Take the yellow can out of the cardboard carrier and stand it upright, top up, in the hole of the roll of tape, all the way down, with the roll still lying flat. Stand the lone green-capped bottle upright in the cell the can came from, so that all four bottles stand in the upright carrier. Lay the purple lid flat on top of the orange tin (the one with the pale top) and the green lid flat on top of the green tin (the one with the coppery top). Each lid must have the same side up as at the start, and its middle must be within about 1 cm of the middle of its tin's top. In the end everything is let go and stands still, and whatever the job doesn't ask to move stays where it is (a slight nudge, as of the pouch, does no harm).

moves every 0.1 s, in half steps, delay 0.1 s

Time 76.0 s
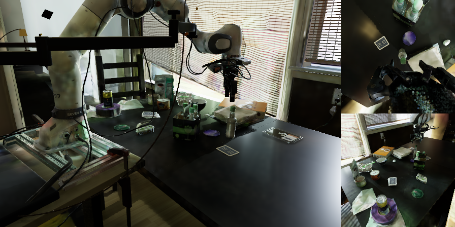C519 R572583548505600498495503600088e462477515

R509506495506494511500
R505510497506496511500
R503510496506496511500
R497502499506496511500
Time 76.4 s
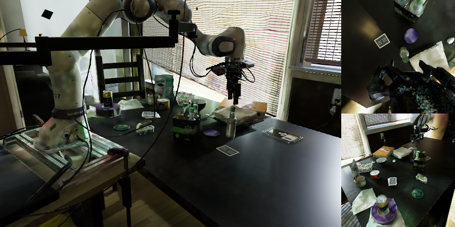C519 R576586546505600497494503600088e464481514

R490494503506496511500
R487488505506496511500
R483484507506496511500
R482482505506496511500
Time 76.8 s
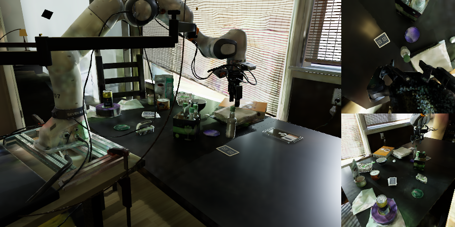C519 R577588546504600497494503600088e466483515

R482482505507496510500
R484486504506496508500
R488490502503498505500
R489492501
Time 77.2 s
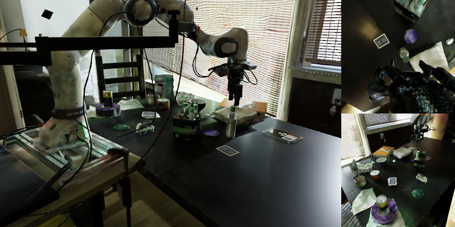C519 R576587546501600499493501600088e466483514

R492494502
R493496504
R494496501
R496498500
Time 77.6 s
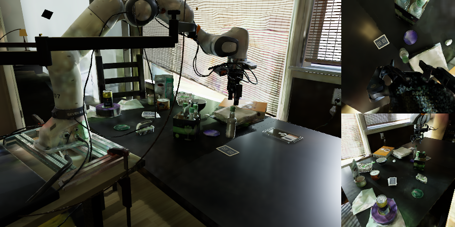C519 R575586547500600499492501600088e466483514

R496498497
R496500497
R496500497
R495502498
R495502498
hold
